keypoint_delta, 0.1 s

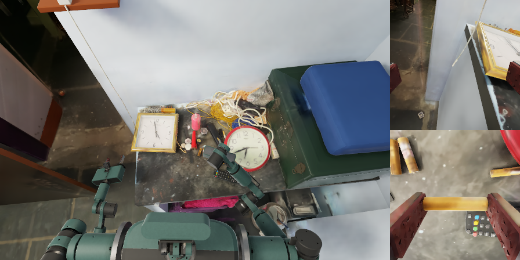R 104 1089 366, -4 99 15, 95 8 -29, 46. L -449 1099 373, 4 32 94, 95 -30 6, 86. Camera 1179, -1 89 45, 100 1 0

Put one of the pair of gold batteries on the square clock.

R462473505533498506450492537 L500500500
